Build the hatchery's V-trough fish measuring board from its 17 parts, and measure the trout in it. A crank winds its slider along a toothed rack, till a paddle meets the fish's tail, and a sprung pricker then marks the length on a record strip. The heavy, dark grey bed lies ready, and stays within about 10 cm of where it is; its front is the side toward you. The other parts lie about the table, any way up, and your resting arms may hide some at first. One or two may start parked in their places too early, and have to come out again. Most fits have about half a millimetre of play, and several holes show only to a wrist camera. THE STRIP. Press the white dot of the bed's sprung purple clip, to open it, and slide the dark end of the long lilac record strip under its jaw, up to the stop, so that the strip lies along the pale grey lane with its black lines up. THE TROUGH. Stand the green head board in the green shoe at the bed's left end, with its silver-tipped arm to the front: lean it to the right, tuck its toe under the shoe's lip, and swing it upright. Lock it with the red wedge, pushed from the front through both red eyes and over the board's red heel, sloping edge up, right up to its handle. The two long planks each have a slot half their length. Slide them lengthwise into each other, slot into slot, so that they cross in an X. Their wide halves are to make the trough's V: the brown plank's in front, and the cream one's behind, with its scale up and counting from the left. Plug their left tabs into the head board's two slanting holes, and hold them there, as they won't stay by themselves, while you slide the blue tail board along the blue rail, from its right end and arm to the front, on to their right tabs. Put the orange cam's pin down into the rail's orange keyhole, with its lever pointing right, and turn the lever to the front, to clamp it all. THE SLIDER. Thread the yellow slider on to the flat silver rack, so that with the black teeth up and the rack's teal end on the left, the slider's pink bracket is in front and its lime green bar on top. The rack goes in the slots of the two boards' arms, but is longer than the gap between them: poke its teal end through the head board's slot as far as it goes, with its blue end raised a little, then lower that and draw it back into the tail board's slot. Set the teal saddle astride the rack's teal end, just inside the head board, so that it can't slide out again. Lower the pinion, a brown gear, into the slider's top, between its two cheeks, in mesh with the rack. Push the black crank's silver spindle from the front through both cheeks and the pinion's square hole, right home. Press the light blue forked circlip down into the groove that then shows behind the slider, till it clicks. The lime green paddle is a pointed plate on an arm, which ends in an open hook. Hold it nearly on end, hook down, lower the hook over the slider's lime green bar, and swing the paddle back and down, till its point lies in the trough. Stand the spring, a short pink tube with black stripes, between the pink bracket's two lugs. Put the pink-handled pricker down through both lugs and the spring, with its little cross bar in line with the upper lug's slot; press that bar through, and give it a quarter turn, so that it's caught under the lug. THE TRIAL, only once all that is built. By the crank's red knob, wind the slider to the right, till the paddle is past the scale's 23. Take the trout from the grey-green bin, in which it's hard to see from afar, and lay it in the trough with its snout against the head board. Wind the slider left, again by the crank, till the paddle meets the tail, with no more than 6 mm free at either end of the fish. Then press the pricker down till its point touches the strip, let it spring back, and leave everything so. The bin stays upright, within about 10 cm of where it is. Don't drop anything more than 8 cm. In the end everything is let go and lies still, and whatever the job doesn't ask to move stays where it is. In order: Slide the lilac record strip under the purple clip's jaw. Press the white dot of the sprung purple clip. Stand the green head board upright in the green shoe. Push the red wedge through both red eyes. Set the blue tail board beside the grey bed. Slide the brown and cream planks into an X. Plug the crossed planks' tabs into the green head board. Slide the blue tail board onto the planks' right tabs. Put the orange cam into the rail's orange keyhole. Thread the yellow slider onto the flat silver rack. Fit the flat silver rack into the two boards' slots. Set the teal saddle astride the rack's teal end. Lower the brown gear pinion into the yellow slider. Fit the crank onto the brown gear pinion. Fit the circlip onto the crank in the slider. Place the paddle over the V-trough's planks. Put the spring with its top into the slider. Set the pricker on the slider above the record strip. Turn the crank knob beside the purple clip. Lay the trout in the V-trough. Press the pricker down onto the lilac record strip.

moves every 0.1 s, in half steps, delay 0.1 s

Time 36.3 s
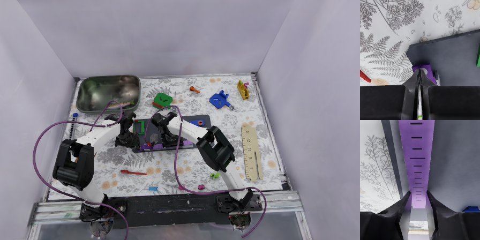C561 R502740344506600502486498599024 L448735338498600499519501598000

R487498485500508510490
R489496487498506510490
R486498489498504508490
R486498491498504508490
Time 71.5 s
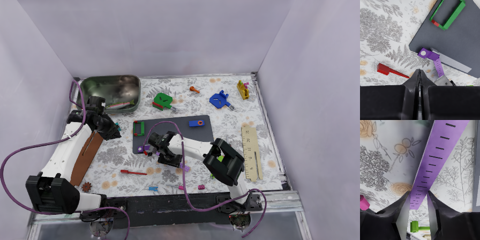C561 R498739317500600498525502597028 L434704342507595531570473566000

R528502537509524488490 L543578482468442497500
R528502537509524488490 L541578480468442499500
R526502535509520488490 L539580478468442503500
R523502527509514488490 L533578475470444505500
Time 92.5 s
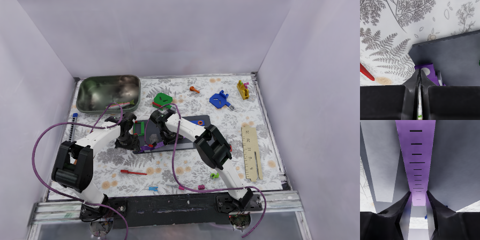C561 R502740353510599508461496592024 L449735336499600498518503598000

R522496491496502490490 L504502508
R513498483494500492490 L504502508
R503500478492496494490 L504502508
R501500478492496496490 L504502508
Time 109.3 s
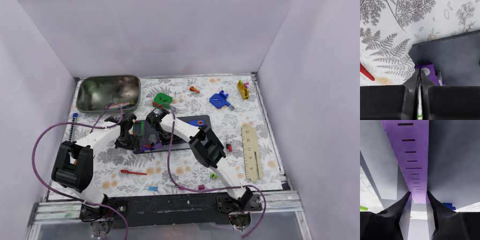C561 R502740352521597507468500595024 L449735336499600498518503598000

R493496470502520506490 L504502508
R491496470502520508490 L504502508
R491498468500520508490 L504502508
R490498465500520508490 L504502508
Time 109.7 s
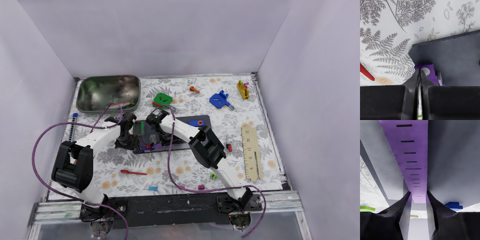C561 R503740349522597507474499596024 L449735336499600498518503598000

R490498465500518508490 L504502508
R488498463500520508490 L504502508
R488498463500518510490 L504502508
R488498463498516510490 L504502508
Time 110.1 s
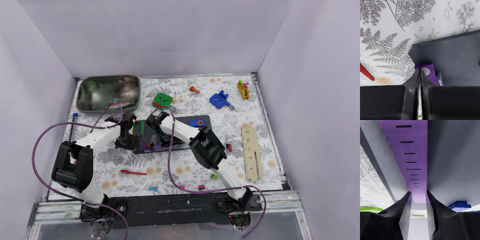C561 R503740347523597506480499598024 L449735336499600498518503598000

R487498467498514510490 L504502508
R485500471496510510490 L504502508
R485498475496508510490 L504502508
R485498475496506510490 L504502508
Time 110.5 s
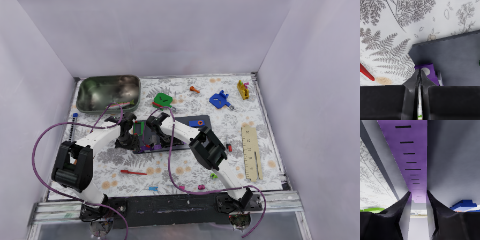C561 R503740346523597506483498599024 L449735336499600498518503598000

R485498477496506510490 L504502508
R485498477496506510490 L504502508
R485498477496506508490 L504502508
R485498483496504508490 L504502508
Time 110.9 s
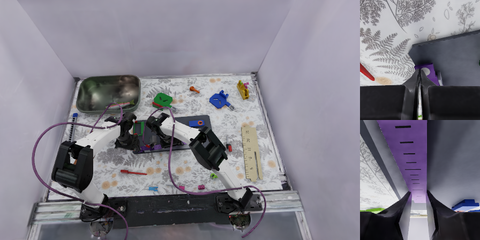C561 R503740345523597506485497599024 L449735336499600498518503598000

R487498487496500508490 L504502508
R486498489496498506490 L504502508
R486498491496498506490 L504502508
R488498493496496506490 L504502508
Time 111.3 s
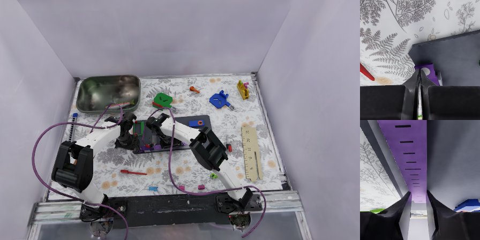C561 R503740344522597506488497599024 L449735336499600498518503598000

R490498496498496504490 L504502508
R492498498 L504502508
R496498500 L504502508
L504502508
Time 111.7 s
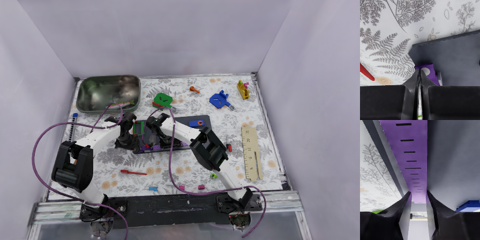C561 R502740344520598505489498599024 L449735336499600498518503598000

L504502508
R498500500 L504502508
R498500496 L504502508
R498500494 L504502508
R498500490 L504502508
R501500486 L504502508
R501500482 L504502508
R501500482 L504502508
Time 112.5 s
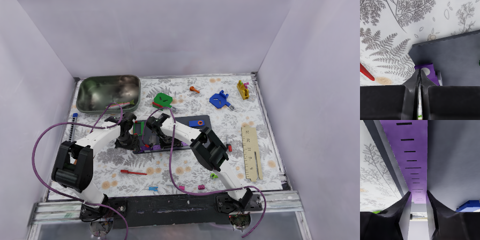C561 R502740343519598505489497599024 L449735336499600498518503598000

R501502484 L504502508
R501502484 L504502508
R501502484 L504502508
R501500484 L504502508
R501500484 L504502508
R501502484 L504502508
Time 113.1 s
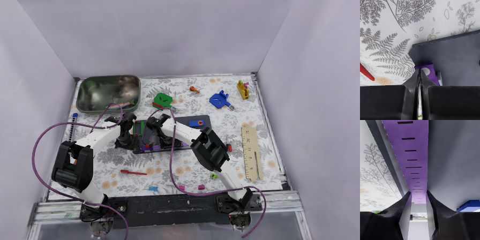C561 R502740343519598506489496599024 L449735336499600498518503598000

R501500486 L504502508
R500500490 L504502508
R500500492 L504502508
R500500494 L504502508
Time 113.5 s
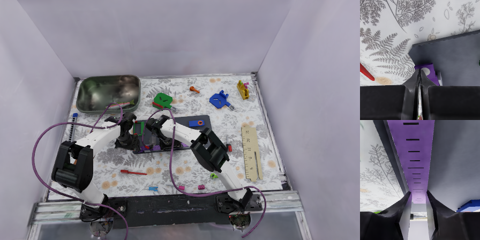C561 R502740342520598506488496599024 L449735336499600498518503598000

R500500496 L504502508
L504502508
L504502508
L504502508
R500502498 L504502508
R502502496 L504502508
R502502496 L502496504500500500500
R502502496 L500490500
R500502496498500500514 L500482500
R502502496498500500513 L500476500
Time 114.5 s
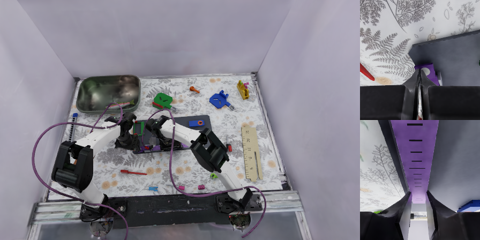C561 R502740341520598506488497599024 L449735336499600498518503598000

R502502496498500500512 L500472500
R514500505 L502466506
R525500513500506494500 L502462506
R526500511500504492500 L502460508
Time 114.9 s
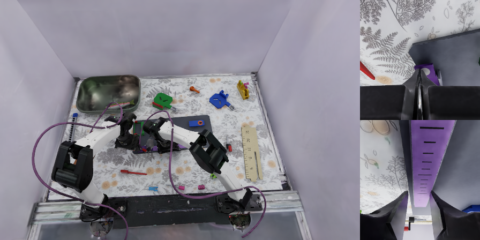C561 R499740339517598505485498599036 L449734336499600497518503598000

R524500511500504494500 L502462508
R524500511502504492500 L502466508
R520500509502504494500 L502468506
R514500505502502494500 L500470504
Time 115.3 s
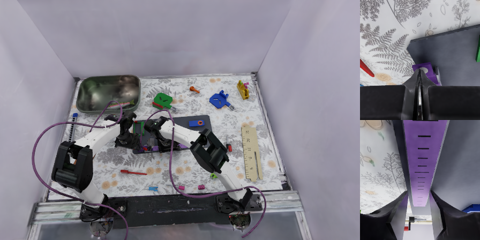C561 R500740340517598504487498599036 L449733337499600498518503598000

R508500500 L500472502
R506500500 L500472502
R506500500 L500474500
L498482498
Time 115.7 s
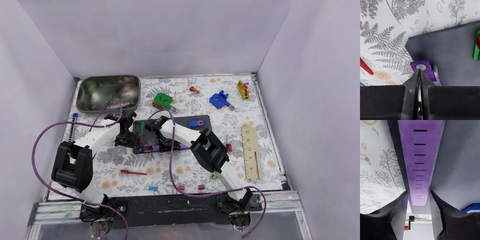C561 R501740340518598504487498599036 L449731337499600498518502598000

L498486496
L500490498
L500490502
L502494504
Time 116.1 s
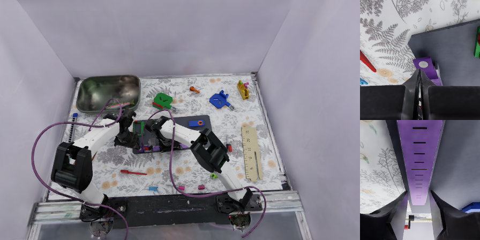C561 R501740341519598505487498599036 L449730336499600497518503598000

hold
hold
hold
hold
R498500498500500500516 L492480500504514504500
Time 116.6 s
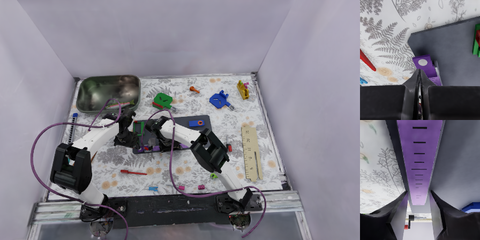C561 R502740341519598505487498599036 L449729337499600498518502598000

R498500498498500500516 L482458497506526508500
R498500498498500500512 L472440501512540511500
R496500500 L464432502515548515500
L454440500515552517500
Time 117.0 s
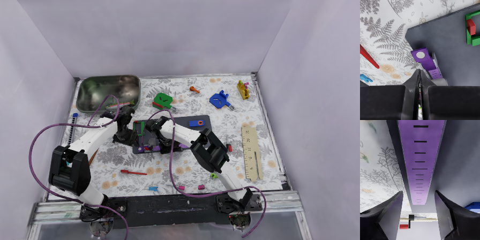C561 R502740341519598505487498599051 L449723338498600503528498596000

L448448500513554519500
R500486494498500498500 L442454499513556521500
R502472490496500496500 L440454499513556521500
R501448488494500494482 L440452501515558521500
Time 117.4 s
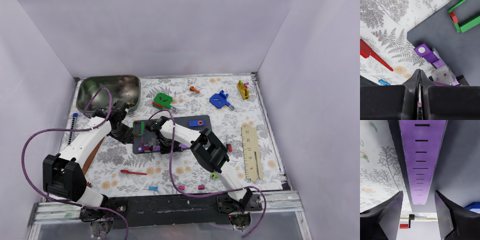C561 R502740340520598504487498599051 L444714338495599512550492586000

R499426488494500494482 L438452501517558521500
R482416499500504506486 L442456503515556521500
R472416507501508512500 L444460501515552519500
R465426510503510518500 L452466504513544517500
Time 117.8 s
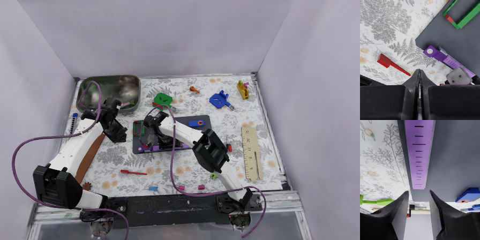C561 R501731341521598504487499599033 L437706338493597522570489571000

R459452522505516528500 L448464504515546517500
R461488528502522534500 L444458505517550517500
R466514537502528538500 L436452505521554517500
R462520550504532546500 L434448505523556517500
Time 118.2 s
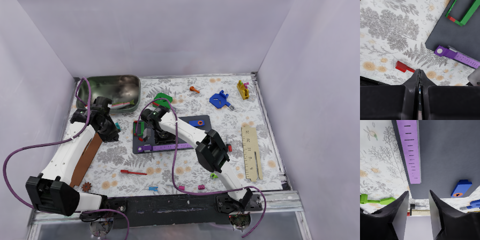C561 R496724343511599505494496600033 L430700337493595529583489554000

R457522556506532550500 L438450503525556517500
R449512558508530552500 L442450505527558517500
R441496561511528557500 L446454510529558517500
R439486565513526559500 L445456512531556517500
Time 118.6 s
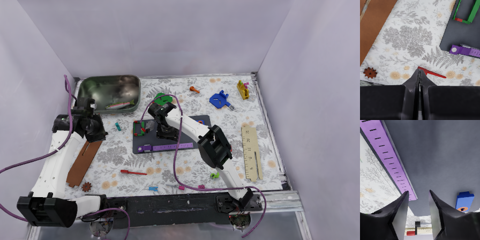C561 R495731350497600504511497599033 L420692334493591541594492534000

R441478569515526561500 L447468512531550519500
R443474573515526561500 L450480508531542519500
R442468577517526563500 L467498511521532513500
R442462579517524563500 L483508515514522509500
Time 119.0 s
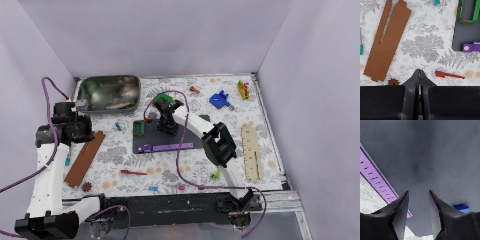C561 R491733358478597508525497597033 L411686332495584554599496515000

R444456582517520565500 L497510526508516504500
R446448586519520565500 L501514526506512502500
R452440588521518565500 L501514524504508500500
R456432588521516565500 L501516522504506500500
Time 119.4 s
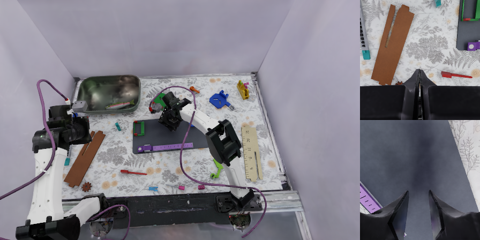C561 R489733367460590515538501593033 L410685332496582557600499509000

R458424588523514567500 L499512520
R462418590525512567500 L499508516
R468412589529510567500 L499504512
R474406589531508567500 L498502504
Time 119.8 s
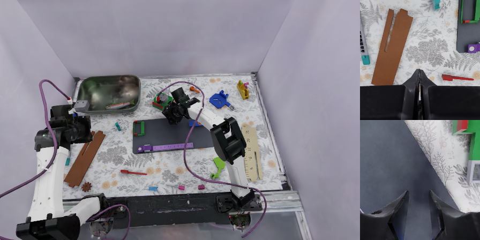C561 R488731377443578524547507588033 L410687334497581558600499506000

R480400585533504568500 L500500500
R486394583537502568500
R494394582541498568500
R501394576545496568500
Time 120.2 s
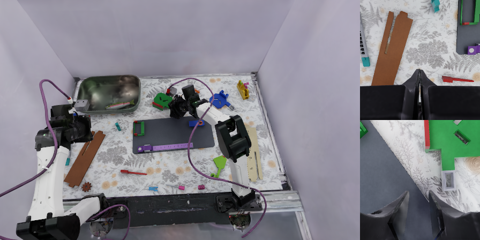C561 R490728387429561533551513585033 L410687334498581559600499506000

R509422570547494564500
R513448561547494556500
R506464544542492544500
R491492528531490529500
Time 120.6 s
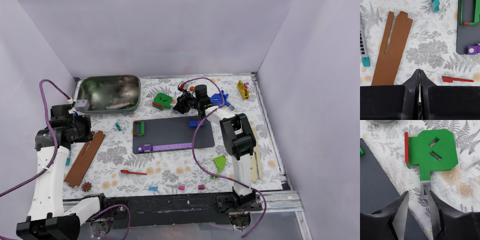C561 R495724396418538543551515585033 L410687334498581559600499506000

R479504513521490519500
R476506505517490515500
R478508501514492511500
R482510499512494509500
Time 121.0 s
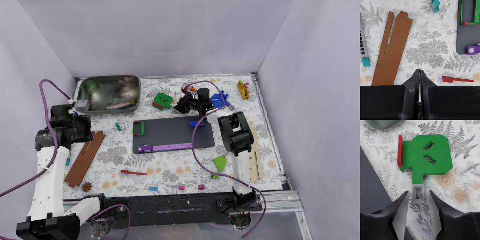C561 R495728399415530544549514586033 L410687334498581559600499506000

R484508499510494506500
R482508499510494506500
R482508499510494506500
R482508499510494506500
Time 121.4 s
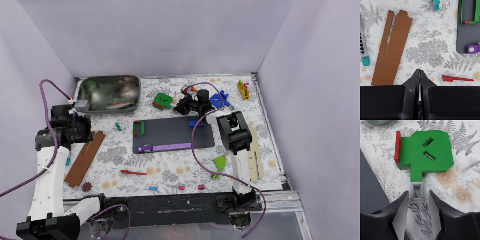C561 R495731399415530544549515586033 L410687334498581558600498506000

R482506499510494506500
R482498499510494506500
R482492499512494507500
R484488501512494507500
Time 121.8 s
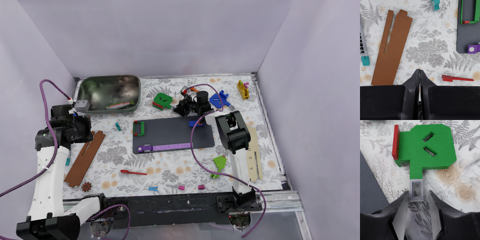C561 R495734398415530543549516586033 L410687334498581558600498506000

R484486501512494507500
R486486501512494507500
R486486501512494507500
R486488501512494507500
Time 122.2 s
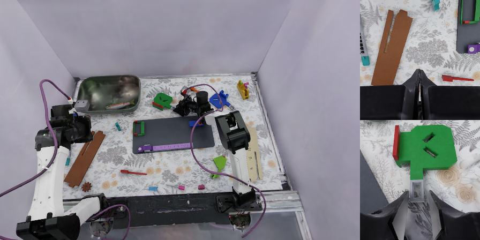C561 R494734398415530543549515586033 L410687334498581558600498506000

R488488501510496504500
R494488502506498504500
R498490502
R500496500
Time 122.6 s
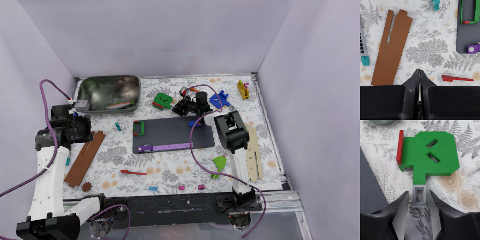C561 R493733398413526542546513588033 L410687334498581558600498506000

hold
hold
R504502498
R504504500
